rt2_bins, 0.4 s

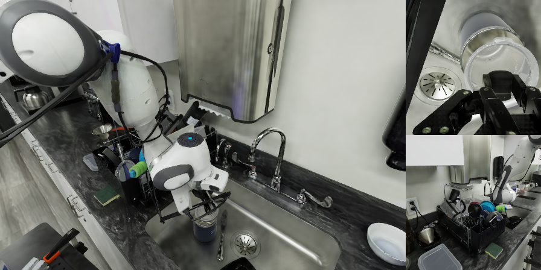R 532 -189 -9, 20 -3 -98, 58 81 9, 30. Camera 77 -467 618, 73 47 -50, 53 -85 -3

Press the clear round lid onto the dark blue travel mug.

0 123 129 126 128 128 128 254
